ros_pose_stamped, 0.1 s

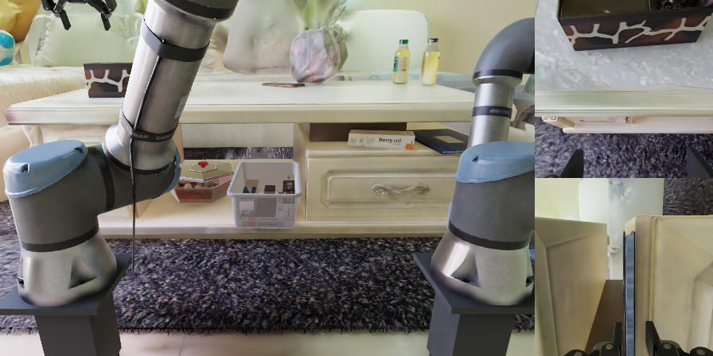R 437 -547 1, 99 10 0, 0 0 -100, 24. L 368 418 321, 48 3 -88, 1 -100 -3, 88. Camera -554 2 277, 94 1 -33, 1 -100 -1
right_pose: {position: {x: 0.4372, y: -0.5471, z: 0.0012}, orientation: {x: -0.525, y: 0.475, z: -0.473, w: 0.524}}
right_gripper: {position: 0.0236}
left_pose: {position: {x: 0.3685, y: 0.4184, z: 0.3213}, orientation: {x: -0.969, y: -0.003, z: -0.247, w: 0.016}}
left_gripper: {position: 0.0876}

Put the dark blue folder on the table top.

right_pose: {position: {x: 0.4442, y: -0.5461, z: 0.0032}, orientation: {x: -0.526, y: 0.474, z: -0.473, w: 0.525}}
right_gripper: {position: 0.0235}
